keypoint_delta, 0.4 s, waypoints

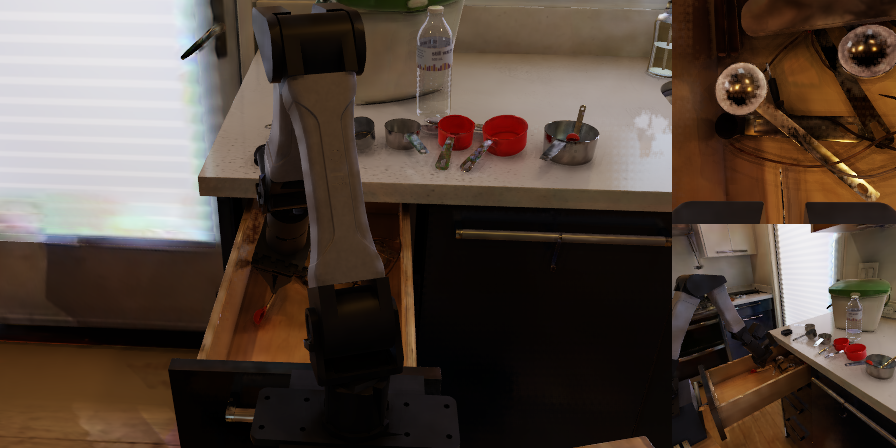R -91 678 935, -10 84 54, 96 23 -18, 0. Camera 553, 0 52 86, 100 0 0

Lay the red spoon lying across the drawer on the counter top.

R499496504493494509502497507
